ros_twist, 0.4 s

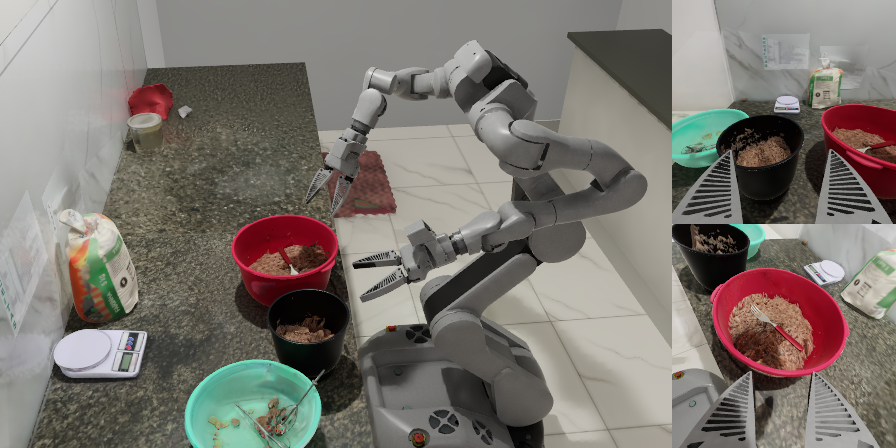R 398 -120 194, 50 39 -77, 79 -57 22, 74. L 335 268 220, 93 1 -37, 0 -100 -2, 119. Camera 536 1569 1289, -9 -82 -56, -99 11 0

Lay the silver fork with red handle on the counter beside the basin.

right_twist: {linear: {x: 0.058, y: 0.088, z: -0.001}, angular: {x: -0.30, y: 0.24, z: 0.54}}
right_gripper: {position: 0.061}
left_twist: {linear: {x: 0.000, y: 0.000, z: 0.000}, angular: {x: 0.00, y: 0.00, z: 0.00}}
left_gripper: {position: 0.119}
